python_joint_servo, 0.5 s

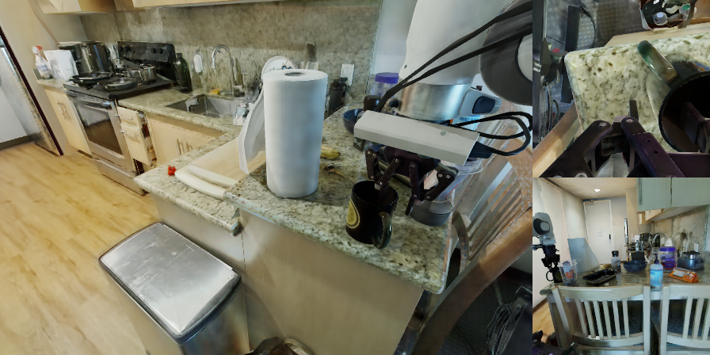R joints 2 -15 20 -138 6 125 98, 424 177 92, 0 0 -100, 99 16 0, 45. Camera 263 586 383, 69 -50 -53, -60 -80 -2
arm.servo_j([0.039, -0.255, 0.347, -2.404, 0.101, 2.174, 1.703])
arm.gripper.move(0.045)

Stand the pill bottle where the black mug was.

arm.servo_j([0.006, -0.367, 0.332, -2.369, 0.115, 2.035, 1.834])
